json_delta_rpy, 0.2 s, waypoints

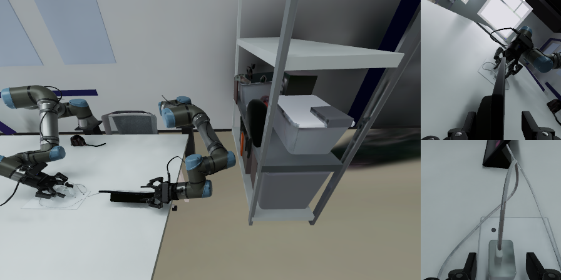R 759 -77 37, 1 77 -64, 100 -1 0, 56. L 813 347 82, -4 -99 -12, -75 -5 66, 51. Camera 1321 682 716, -83 -2 -56, -1 100 -3

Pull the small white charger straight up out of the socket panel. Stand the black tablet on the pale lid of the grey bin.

{"right": {"position": {"x": 0.4, "y": 6.4, "z": -6.4}, "rotation": {"roll": 0.0, "pitch": 0.0, "yaw": -0.1}}, "left": {"position": {"x": -4.4, "y": -14.6, "z": -4.2}, "rotation": {"roll": -0.9, "pitch": 0.1, "yaw": -0.8}}}
